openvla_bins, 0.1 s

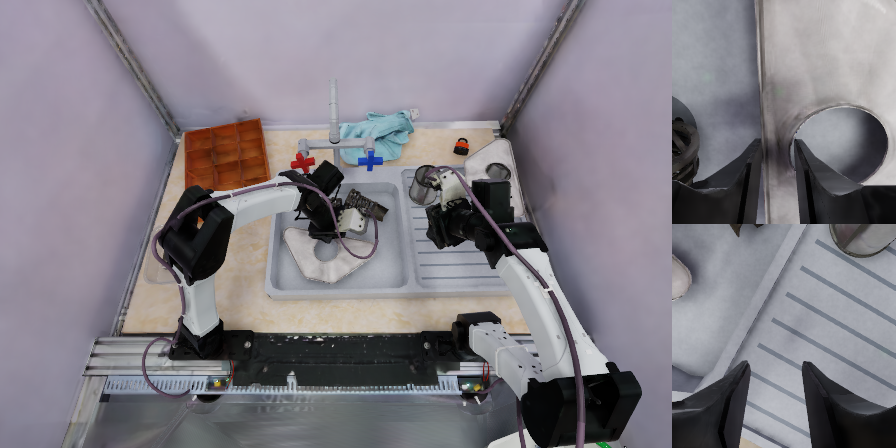R 240 12 777, -32 -18 93, 87 -45 22, 41. L -16 34 908, 46 50 74, -22 87 -44, 23. Camera 855, -3 -49 -87

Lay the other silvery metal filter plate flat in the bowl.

128 128 128 128 128 128 119 128 128 128 128 128 128 4
